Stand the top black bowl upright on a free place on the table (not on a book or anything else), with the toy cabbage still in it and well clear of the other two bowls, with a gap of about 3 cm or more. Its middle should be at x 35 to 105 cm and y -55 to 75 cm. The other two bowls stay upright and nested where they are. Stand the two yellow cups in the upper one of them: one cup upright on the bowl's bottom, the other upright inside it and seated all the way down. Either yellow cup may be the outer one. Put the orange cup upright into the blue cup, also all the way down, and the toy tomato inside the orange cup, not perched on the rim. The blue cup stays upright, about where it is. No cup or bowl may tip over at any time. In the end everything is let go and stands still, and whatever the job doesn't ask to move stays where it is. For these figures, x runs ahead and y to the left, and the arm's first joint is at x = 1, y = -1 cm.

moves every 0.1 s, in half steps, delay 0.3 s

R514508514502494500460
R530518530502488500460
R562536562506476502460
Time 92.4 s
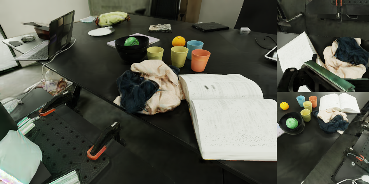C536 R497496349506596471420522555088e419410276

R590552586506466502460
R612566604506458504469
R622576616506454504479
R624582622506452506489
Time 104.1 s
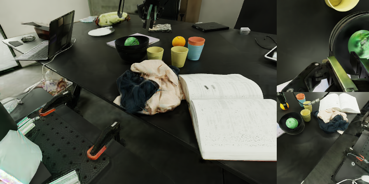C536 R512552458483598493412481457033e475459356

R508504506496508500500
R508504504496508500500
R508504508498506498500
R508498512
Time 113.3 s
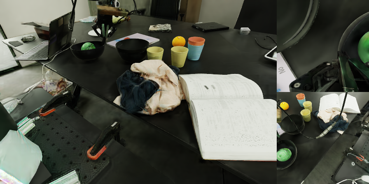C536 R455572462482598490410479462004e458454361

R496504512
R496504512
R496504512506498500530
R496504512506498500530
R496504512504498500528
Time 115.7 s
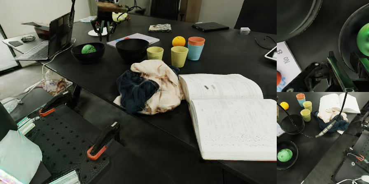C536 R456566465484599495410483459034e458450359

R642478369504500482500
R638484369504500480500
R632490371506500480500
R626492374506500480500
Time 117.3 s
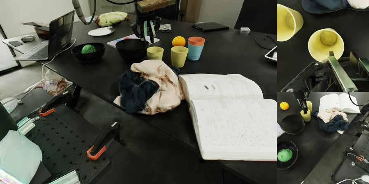C536 R512560428511599505410512459033e465428336

hold
R502502500
R504504502
R502504502
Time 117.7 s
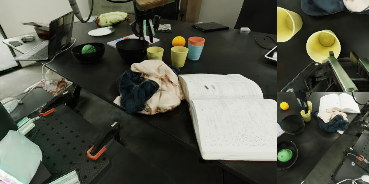C536 R512559426512599505410513459033e464426335

R502504504
R500504504
R500504504
R500504504
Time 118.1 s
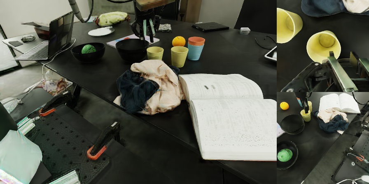C536 R512559425512599505410513459033e464426335

R500504504
R500504504
R506528510502502498500
R512554518
R510566516
R512570512
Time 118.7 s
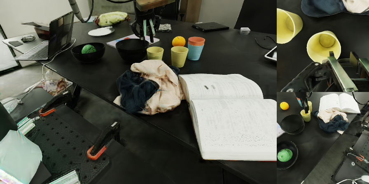C536 R512559425512599505410513459033e464427335

R512560512
R512550512
R512528512498500496466
R510514510498500496466
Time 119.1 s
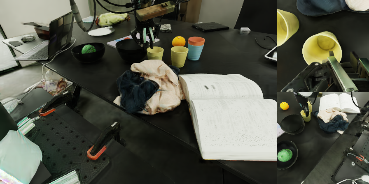C536 R512567426512599506409513460033e467430338

R504500506498500498469
R498492500498500500479
R498492498498500500490
R498492498
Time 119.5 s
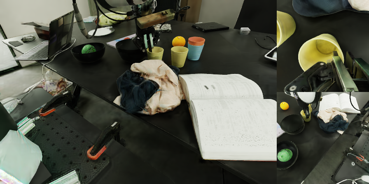C536 R512573426512599506409513460015e469433341

R492468494498498504500
R486444488498498506500
R492400492498498504496
R498364494498498500496
R490334496
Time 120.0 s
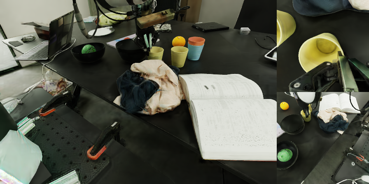C536 R512572427512599506409513460004e468433340

R478320496
R452348508494498504496
R434382522494496506496
R408452544494496506496
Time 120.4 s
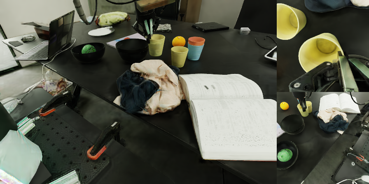C536 R513556429514599507409515461004e465427335

R390508564496498506496
R380546576496500506496
R382562584494500504496
R412554574
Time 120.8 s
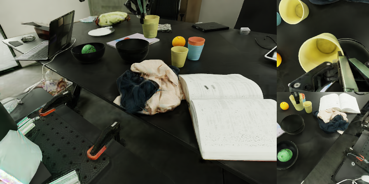C536 R505539434514599507410516460004e458421330

R438540562
R472520540
R494506524
R504496514
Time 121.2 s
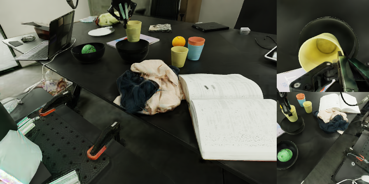C536 R486547443512599506410513459004e456425337

R506492508
R504494504
R504496502
hold
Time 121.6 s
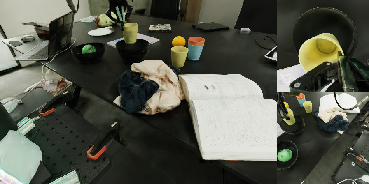C536 R484549447511599507409513460004e456427340

hold
hold
hold
hold
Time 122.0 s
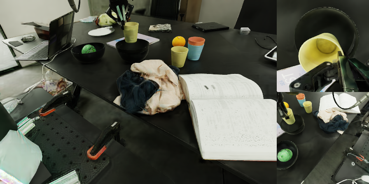C536 R484549447511599506409513460004e456427341

hold
hold
hold
R504526498502500498496
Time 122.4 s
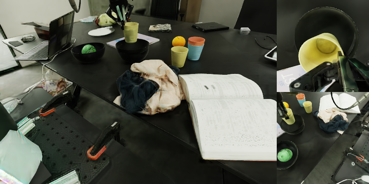C536 R484549448512599505409513459004e456428341

R508552496502502496496
R512580502
R510596510
R506590512
R504574514
R498540510506500502496
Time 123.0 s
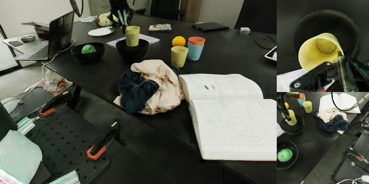C536 R486555447514599503409514460004e457430343

R492512504504498504496
R492496502504498504530
R492492504506498502530
R492492502506498504529
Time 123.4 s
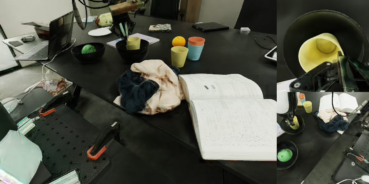C536 R486566446513599503409513460004e459435348

R492492502504498504519
R492492502504498504509
R492492502
R492492500
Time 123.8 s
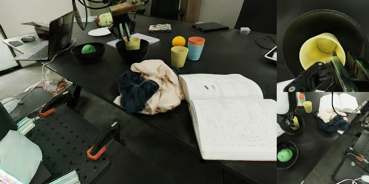C536 R486566447513599503409513460029e459435348

R496494498
R498496494
R498498492
R498500492
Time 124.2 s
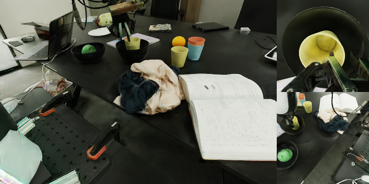C536 R486566448513599504409513460034e459435348

R496500494
R496500496
hold
hold
